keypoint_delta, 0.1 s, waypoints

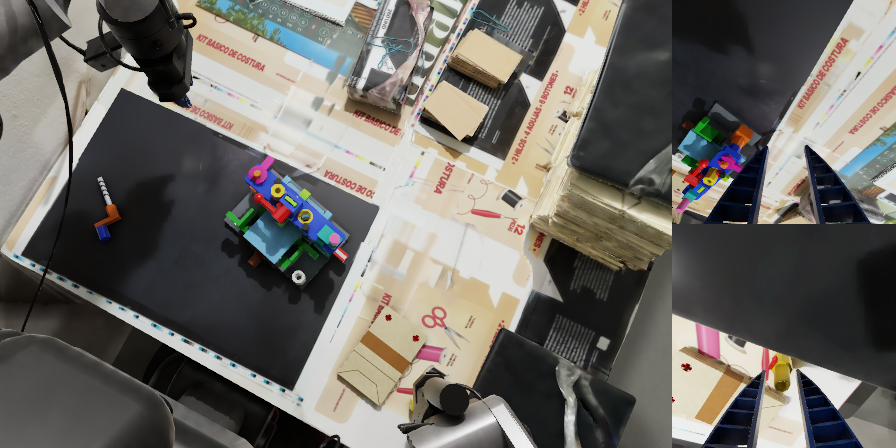R 143 923 -114, 0 100 0, -2 0 -100, 31. L -240 784 395, 6 100 -7, -6 7 100, 37. Camera 971, 0 98 22, 100 0 0

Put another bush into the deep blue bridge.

R499508501501501502499500493 L500500500500500504501499495
